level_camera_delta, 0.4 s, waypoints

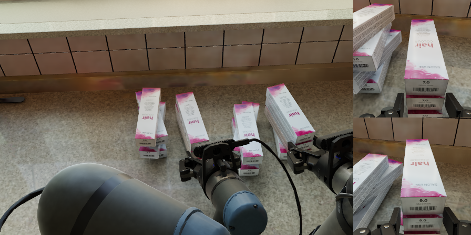R 264 820 604, -26 46 85, 96 0 29, 56. L 25 849 603, -22 50 84, 97 0 25, 55. Camera 897, -3 76 65, 100 4 0

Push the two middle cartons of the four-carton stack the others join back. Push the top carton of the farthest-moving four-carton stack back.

R500499500500502500499 L466475472502510500502
